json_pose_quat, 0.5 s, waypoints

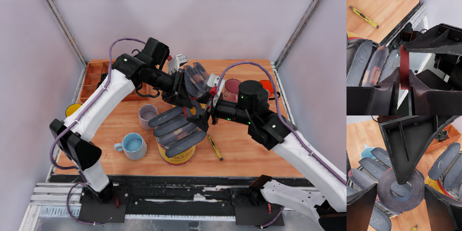R 229 -43 307, 41 87 -27, 91 -41 7, 71. L 244 -26 310, -5 -82 -57, -28 -54 79, 12. Camera -118 12 854, 51 2 -86, 2 -100 -2
{"right": {"position": [0.229, -0.043, 0.307], "rotation": [0.305, -0.654, -0.452, -0.524], "gripper": 0.071}, "left": {"position": [0.244, -0.026, 0.310], "rotation": [0.460, 0.876, -0.137, 0.045], "gripper": 0.012}}

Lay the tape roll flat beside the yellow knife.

{"right": {"position": [0.229, -0.043, 0.303], "rotation": [0.306, -0.658, -0.453, -0.519], "gripper": 0.031}, "left": {"position": [0.244, -0.025, 0.310], "rotation": [0.457, 0.878, -0.134, 0.048], "gripper": 0.045}}
